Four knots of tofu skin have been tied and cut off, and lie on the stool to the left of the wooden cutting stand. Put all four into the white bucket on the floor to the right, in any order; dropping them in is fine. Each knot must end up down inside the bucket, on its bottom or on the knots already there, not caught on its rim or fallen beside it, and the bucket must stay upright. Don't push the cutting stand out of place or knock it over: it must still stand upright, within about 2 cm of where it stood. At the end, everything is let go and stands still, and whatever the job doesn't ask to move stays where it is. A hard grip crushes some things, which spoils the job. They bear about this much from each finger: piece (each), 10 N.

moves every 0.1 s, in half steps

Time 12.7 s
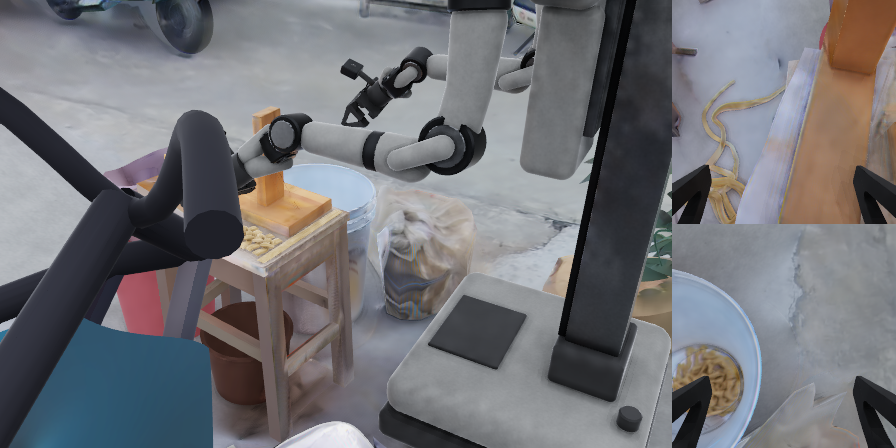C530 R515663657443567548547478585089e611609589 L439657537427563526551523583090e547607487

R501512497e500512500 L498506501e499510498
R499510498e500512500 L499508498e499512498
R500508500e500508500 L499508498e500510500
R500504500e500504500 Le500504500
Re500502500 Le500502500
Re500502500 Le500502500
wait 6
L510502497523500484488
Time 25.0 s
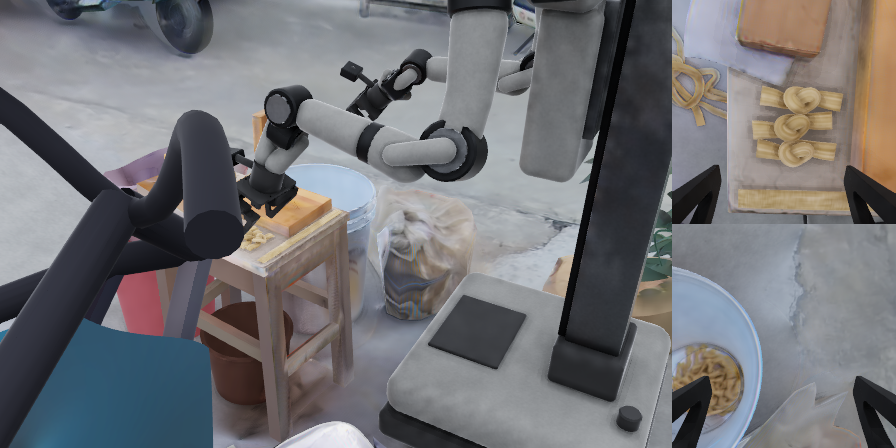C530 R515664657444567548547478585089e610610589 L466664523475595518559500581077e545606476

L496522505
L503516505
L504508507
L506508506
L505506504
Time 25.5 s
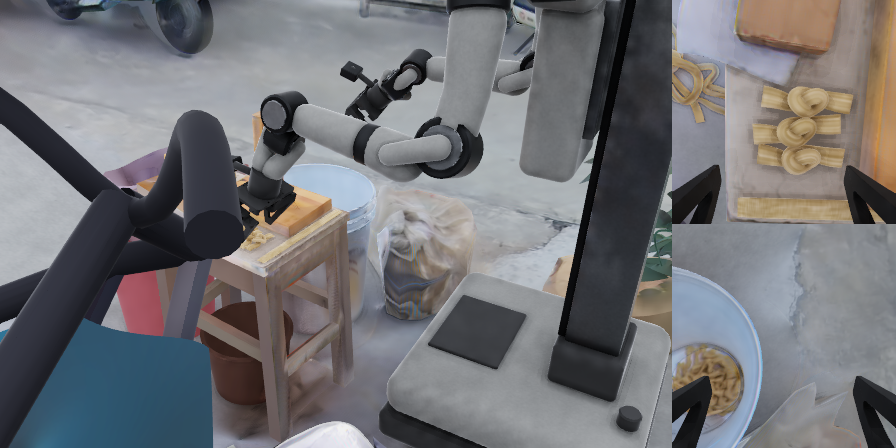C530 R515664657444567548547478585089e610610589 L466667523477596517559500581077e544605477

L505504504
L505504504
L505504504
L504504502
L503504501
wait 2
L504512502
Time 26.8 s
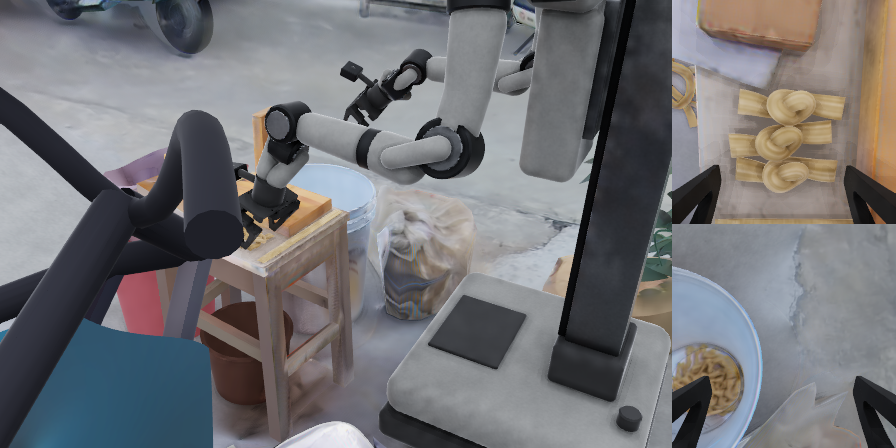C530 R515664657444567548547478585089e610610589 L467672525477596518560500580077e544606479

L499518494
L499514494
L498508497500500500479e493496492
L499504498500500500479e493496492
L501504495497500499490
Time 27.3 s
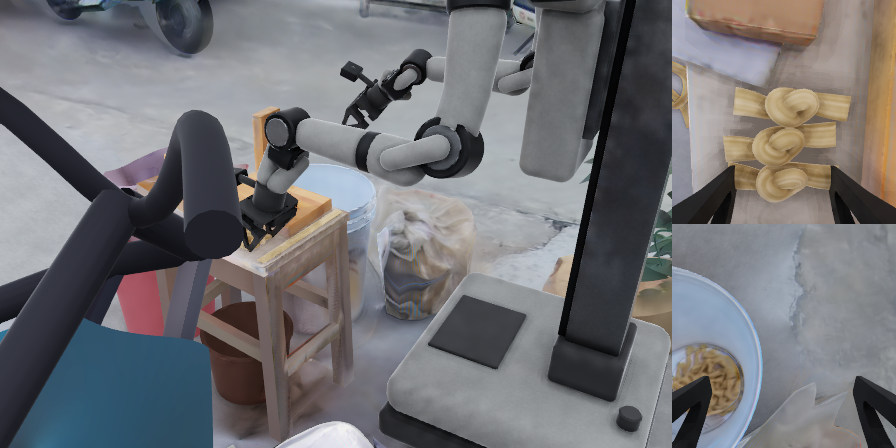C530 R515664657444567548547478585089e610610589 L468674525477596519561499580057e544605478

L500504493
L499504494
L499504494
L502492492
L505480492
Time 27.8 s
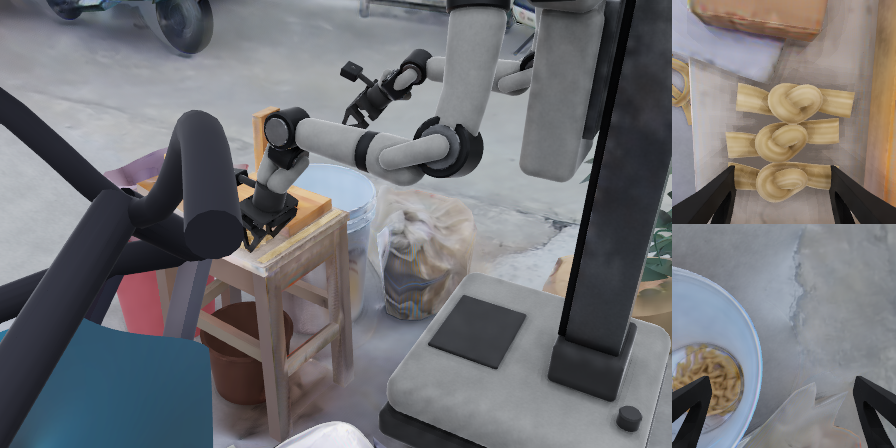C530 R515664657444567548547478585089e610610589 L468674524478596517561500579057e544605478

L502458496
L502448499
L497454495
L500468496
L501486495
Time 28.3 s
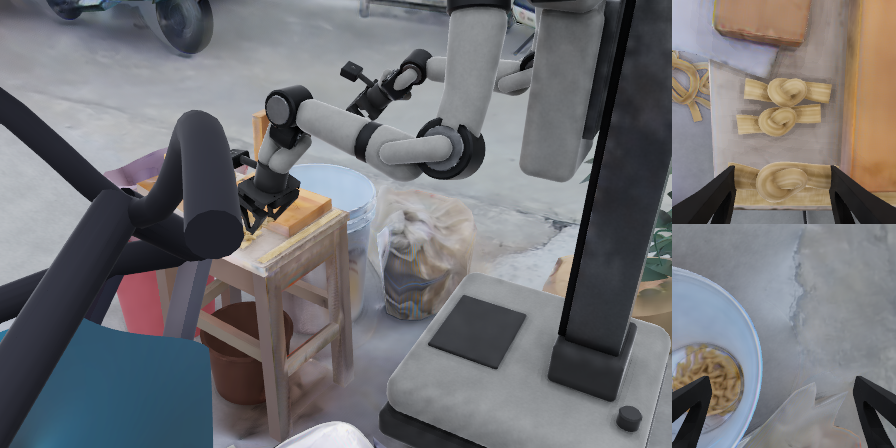C530 R515664657444567548547478585089e610610589 L469665524478596517561500579057e544605476

L498494497
L496498498
L497496499
L497496499
L497496499
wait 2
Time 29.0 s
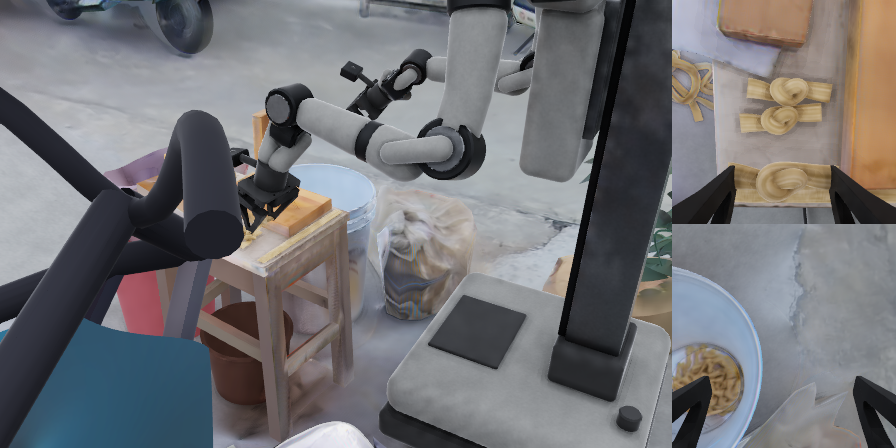C530 R515664657444567548547478585089e610610589 L469664524477596517561500579057e545605475

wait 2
L507498500503502505500
L514496503507504508500
L532494506512508512500
L546492507515512517500
L570490523520518521500
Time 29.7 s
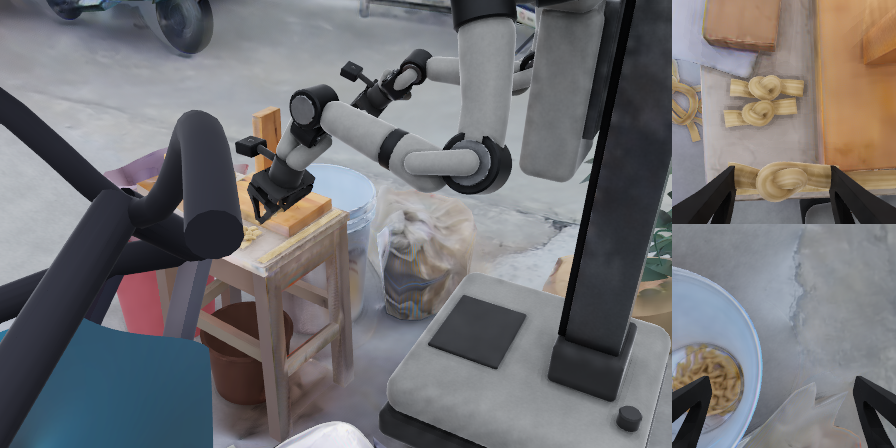C530 R515664657444567548547478585089e610610589 L475660526467590528566500575057e554608469

L587492536523522523500
L599500567520524518500e568502450
L601508586514524512500e542500473
L591510609512522509500
L571504614511520510500
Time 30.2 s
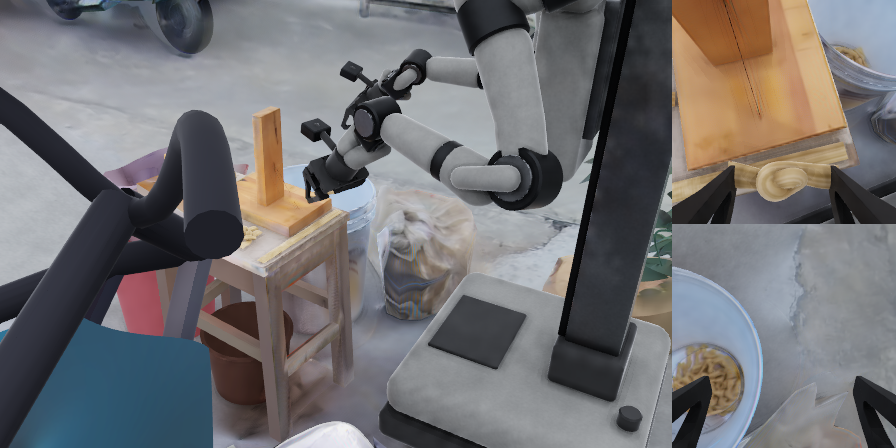C530 R515664657444567548547478586089e610610589 L499660546463580548579500561057e567609463

L544514623509514507500
L516516632508510505500
L486514637508506505500
L471512643509506507500
L464514643507504508500e471510627
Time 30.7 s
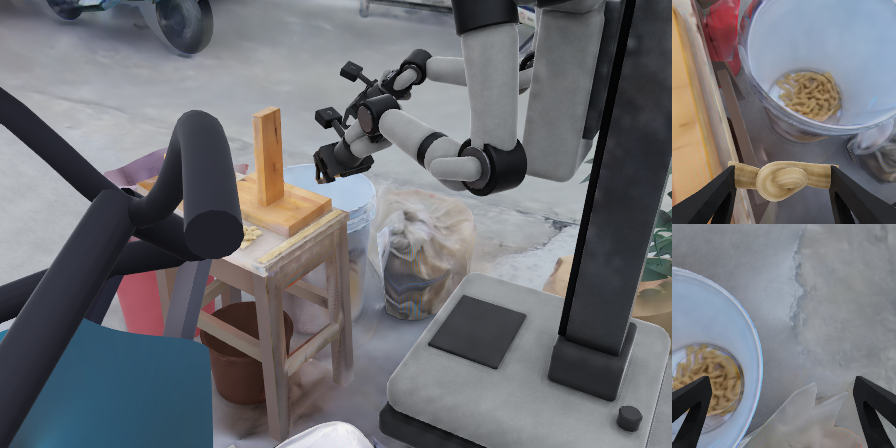C530 R515664657444567548547478586089e610610589 L500666577464576554583501555057e560612483

L471512646508504505500e477500633
L481510651510508501500
L481510651508508502500
L481508632507506503500
L487502618507506500500
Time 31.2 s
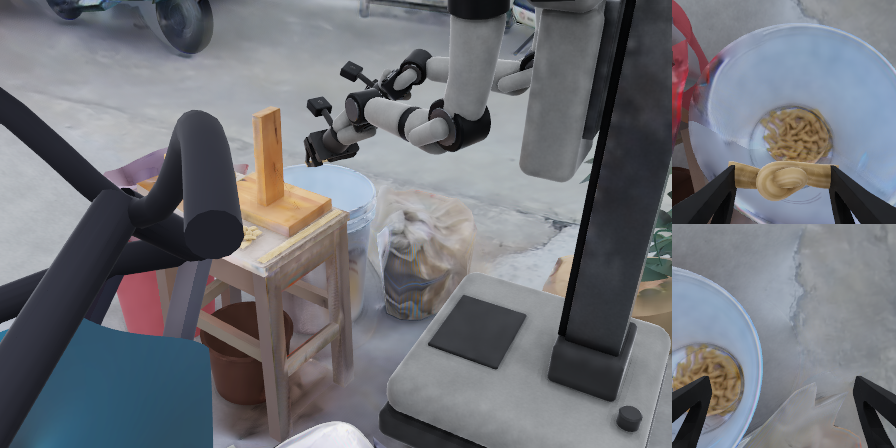C530 R515664657444567548547478585089e610610589 L494671610463573558585501553057e553608513

L487498583507506500500
L492498556505506501500
L498496532
L504502514
L504500507
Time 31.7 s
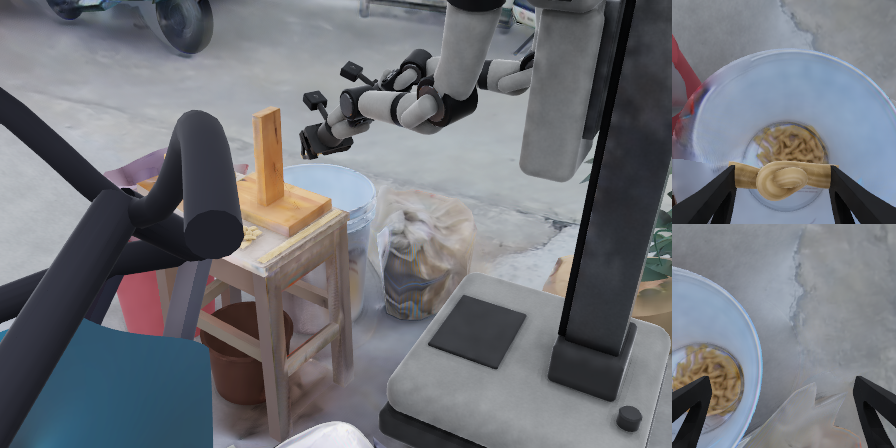C530 R515664657444567548547478585089e610610589 L492671618464571560586500552057e550602523

L504502507
L504502507
L504500507
L503500505
hold
hold
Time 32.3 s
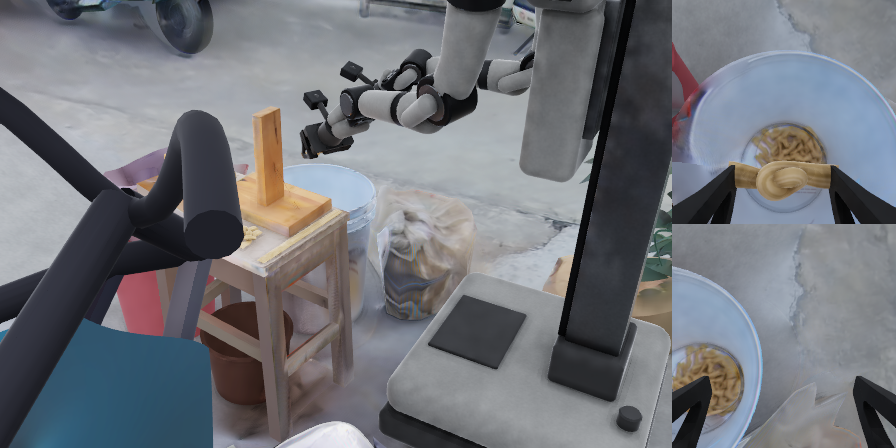C530 R515664657444567548547478585089e610610589 L493671619464571561586500551057e550602523

hold
L500502500499500498521
L500502500499500498521
L503500486499498498512
L506500471
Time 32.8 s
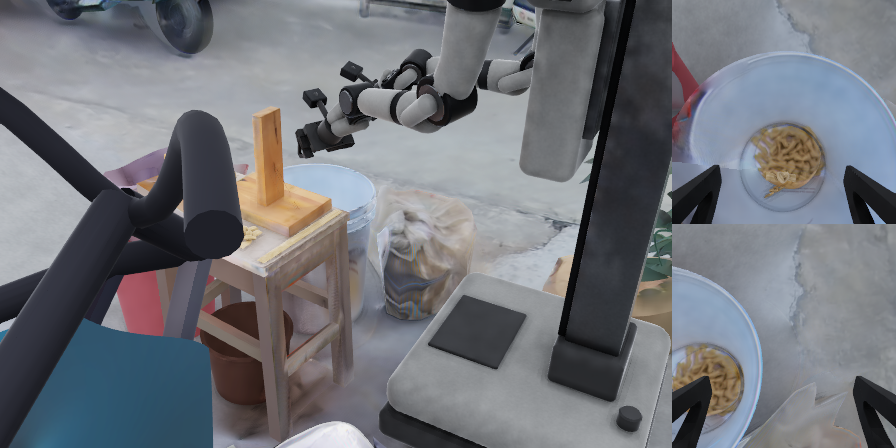C530 R515664657444567548547478585089e610610589 L492669619465571561586499551077e550603521

L507492438
L517500408495498499500
L521500375491496496500
L526496361489494497500
L527490355492496498500e549534380
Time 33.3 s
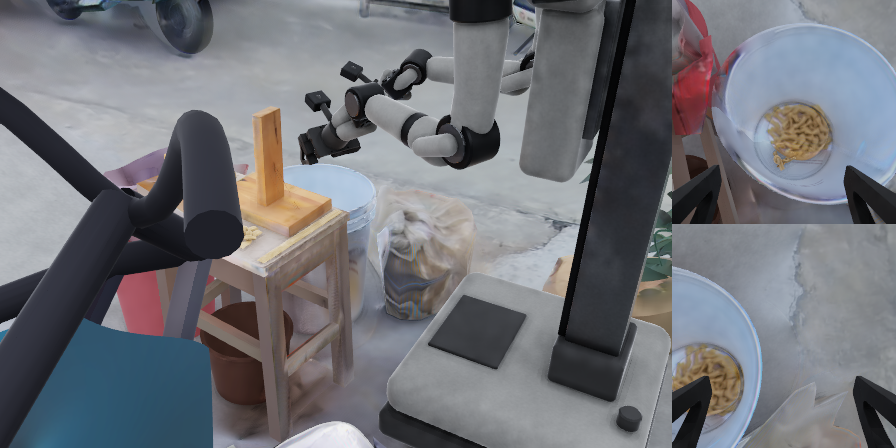C530 R515664657444567548547478585089e610610589 L496663595464573559585499553077e557612498

L532494355491496496500e553524382
L529494354491496496500
L527492355491496496500
L509490359491494493500
L493494360490490492500
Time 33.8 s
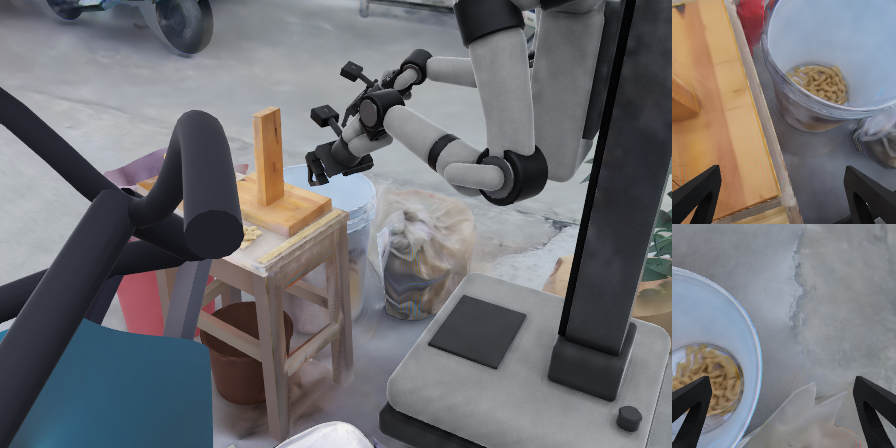C530 R515664657444567548547478585089e610610589 L499659559464578552581499558077e566613473

L464496370489486493500
L446496383491486493500
L427500394489484490500
L414498404486482488500
L397506445481482481500
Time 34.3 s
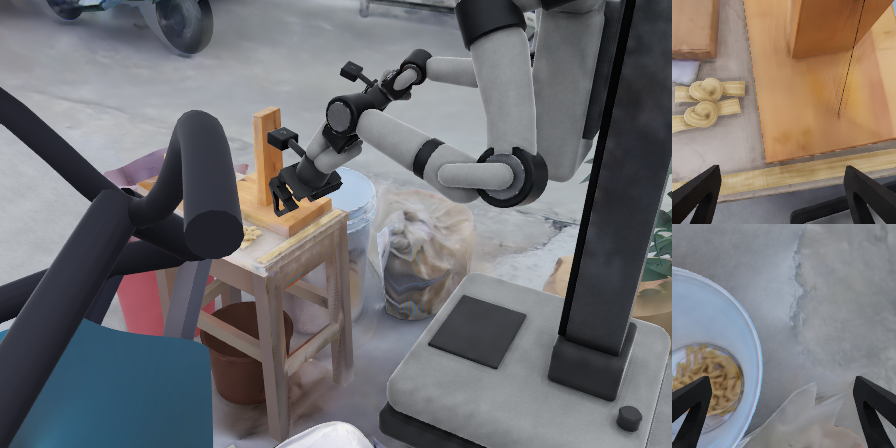C530 R515664657444567548547478585089e610610589 L481660531465587536571500570077e562609467

L380506474477480477500
L390510508480484479500
L413518529484490481500
L449528524489496486500e424458552
L476528514495500491500e455470527
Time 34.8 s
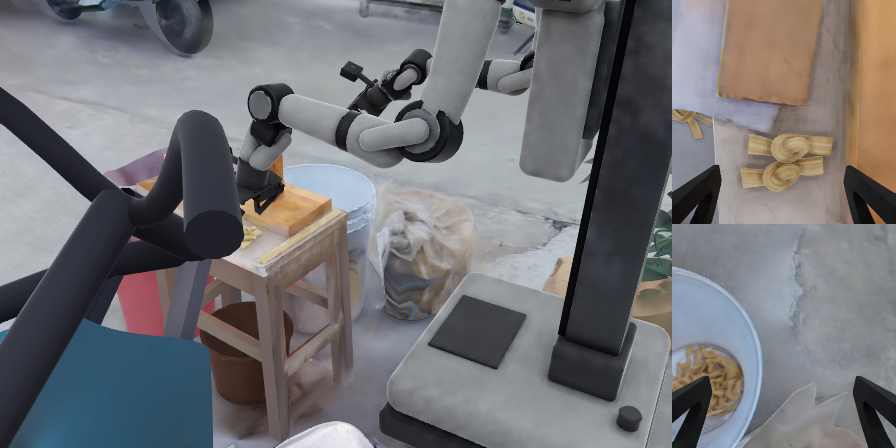C530 R515664657444567548547478585089e610610589 L460666531478595520563499578077e537601482

L489516504
L494512494
L501506497
L502508496
L502504499
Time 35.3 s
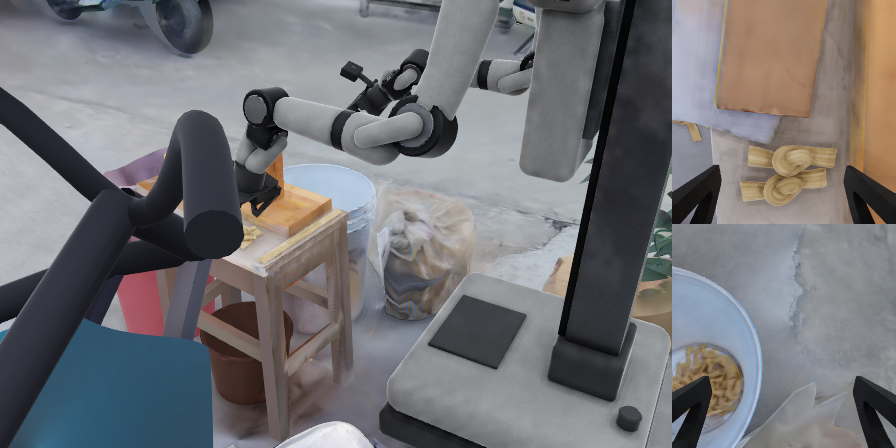C530 R515664657444567548547478585089e610610589 L459668531478596520563499578077e535599483

L502504499
L502506496
L502506496
L501504497
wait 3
L499510503
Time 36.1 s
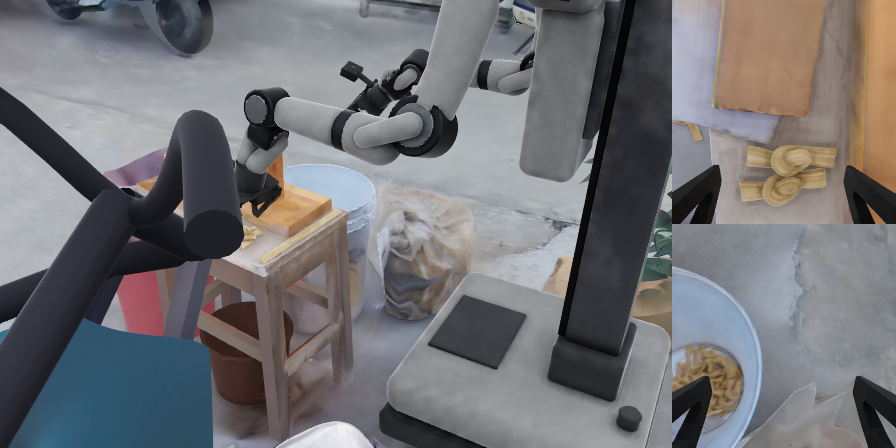C530 R515664657444567548547478585089e610610589 L459668531478596519563499577077e535599483

L499520505
L500528504
L499526510
L498518508
L499514505
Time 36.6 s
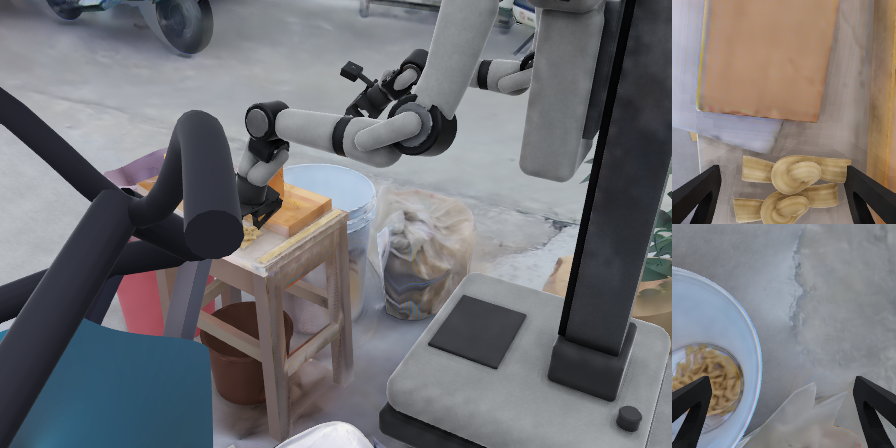C530 R515664657444567548547478585089e610610589 L459674531478596518563500578077e535600485

L498510504
L498508504
L499506503500500500479
L502506503500500500479
L502504503500500500490
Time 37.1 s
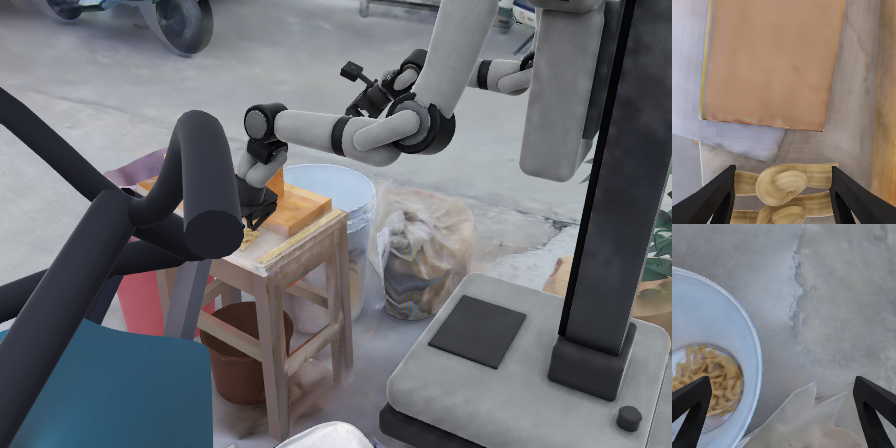C530 R515664657444567548547478585089e610610589 L458675531477596518563501578057e534599486

L502502503
L502502503
L500502504
L503490501
L505478497
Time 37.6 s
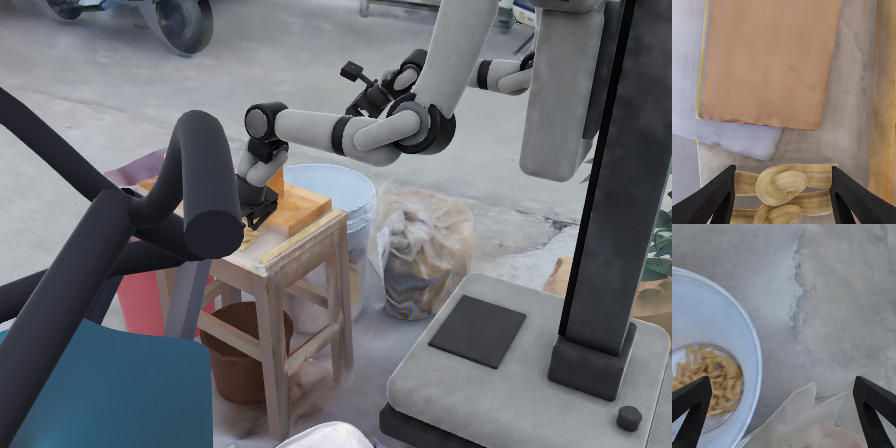C530 R515664657444567548547478585089e610610589 L459674532477596518563501577057e535599485

L504460495
L502450492
L498458489
L498468489
L499486491
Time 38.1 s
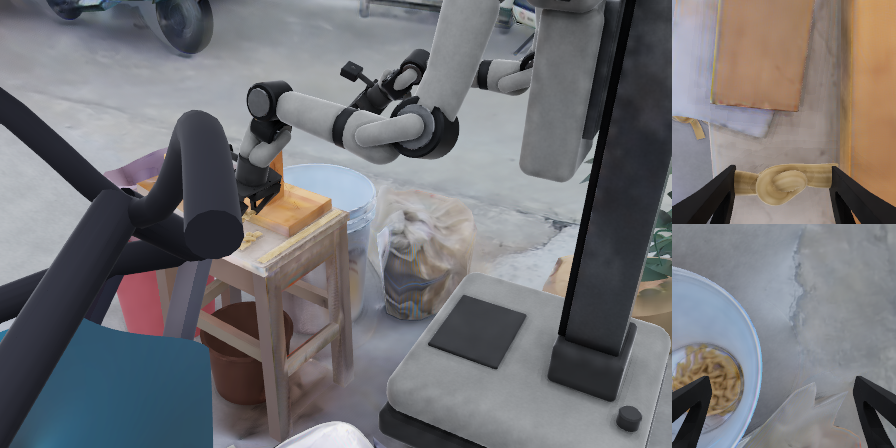C530 R515664657444567548547478585089e610610589 L460665532478596518564501577057e535600483

L499494494e494494490
L497498495e494494490
L495500491
L497500495
L498500497
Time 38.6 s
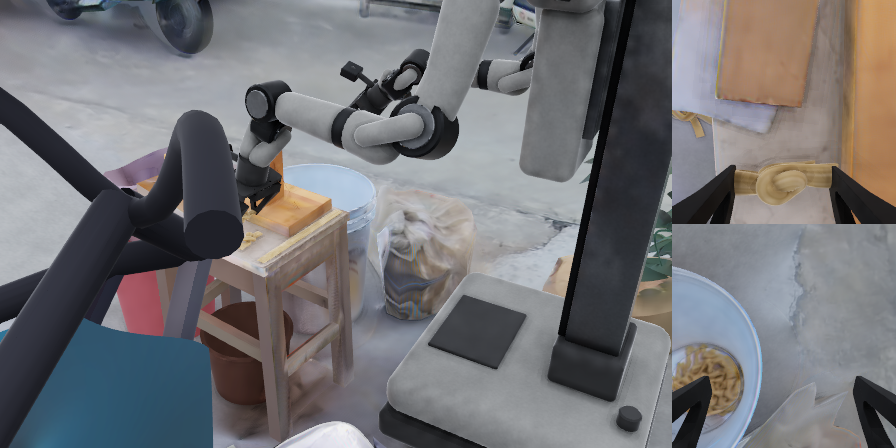C530 R515664657444567548547478585089e610610589 L460665531478596518563500578057e535599481

hold
hold
hold
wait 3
L512500500504502502500
L521496497508504505500
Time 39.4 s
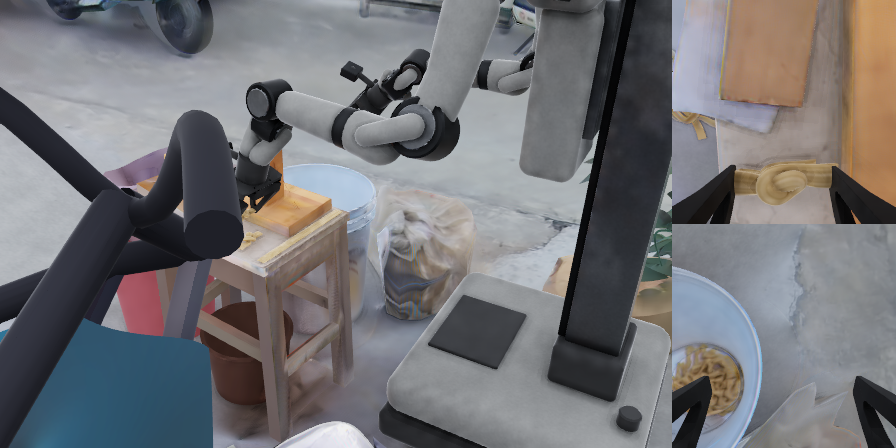C530 R515664657444567548547478585089e610610589 L461663531476595520564500576057e537600479

L546490491513506511500
L568492480515506517500
L596492493520512521500
L620496509522518522500e617524411
L619502543519520516500
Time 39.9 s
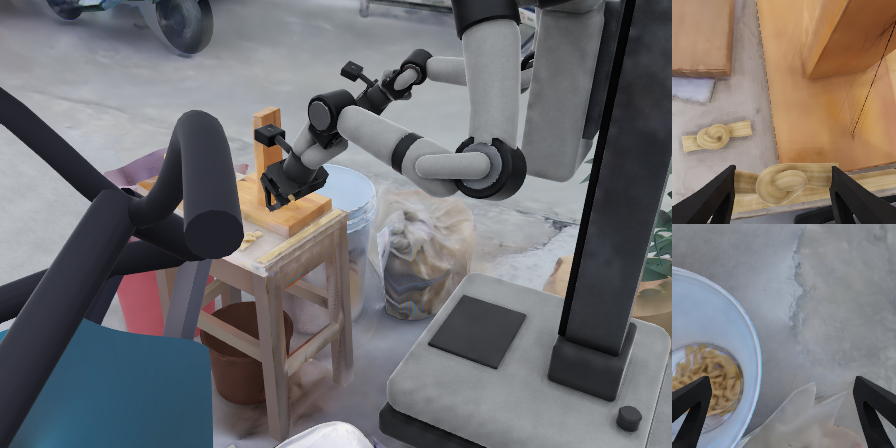C530 R515664657444567548547478585089e611610589 L481658534464584540573499568057e557607464

L608508566513518513500
L587508595511518510500
L575504609510516508500
L540508618509512507500
L517512625509508507500
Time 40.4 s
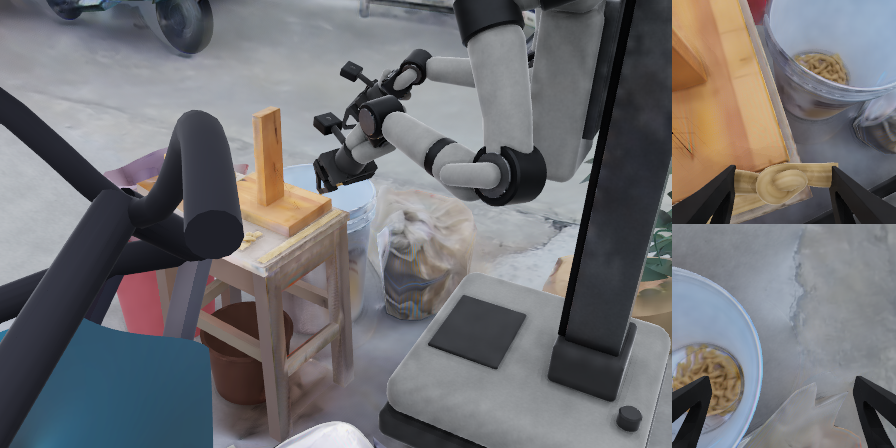C530 R515664657444567548547478585089e610610589 L502662560466578552583498556057e563610468

L488514628507504508500e481526605
L476512635508504505500e480520619
L473514642508504502500
L474512644508504502500
L476512643508504502500
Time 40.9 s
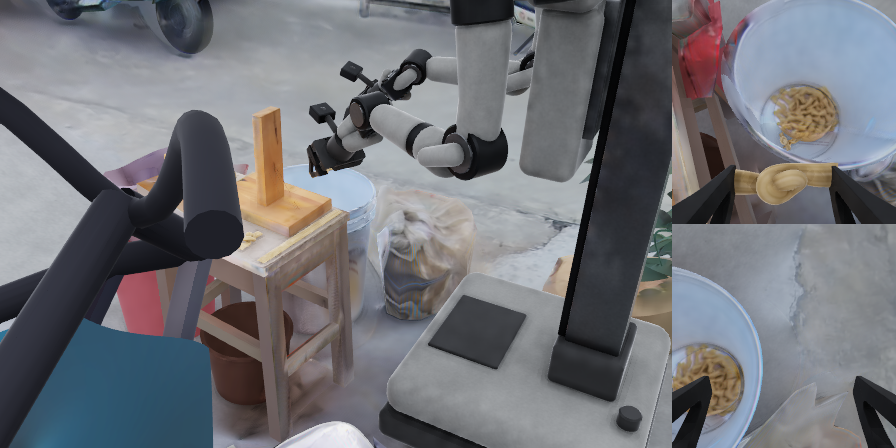C530 R515664657444567548547478585089e610610589 L497668591464575556584500554057e556611496

L478510642508504502500
L483506627508506502500
L485502611507506500500
L488500577e490466581
L490498553e497476558
